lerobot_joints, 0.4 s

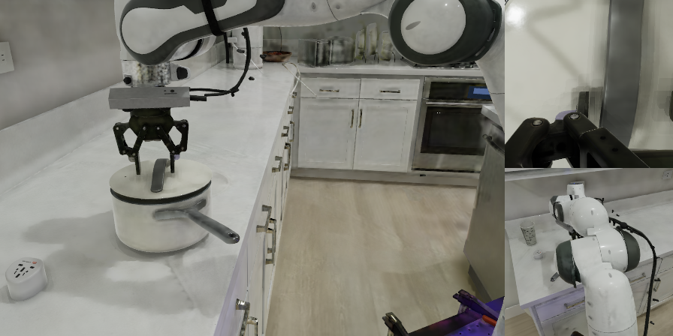R joints 47 28 -6 -77 3 105 55, 516 471 138, -3 1 -100, 28 96 0, 60. Camera -272 630 449, 84 -40 -37, -43 -90 0
{"j1.pos": 47.0, "j2.pos": 28.4, "j3.pos": -6.4, "j4.pos": -77.4, "j5.pos": 3.1, "j6.pos": 104.8, "j7.pos": 55.5, "grip.pos": 69}

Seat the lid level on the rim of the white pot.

{"j1.pos": 47.4, "j2.pos": 26.9, "j3.pos": -6.5, "j4.pos": -79.7, "j5.pos": 1.5, "j6.pos": 105.9, "j7.pos": 56.7, "grip.pos": 69}
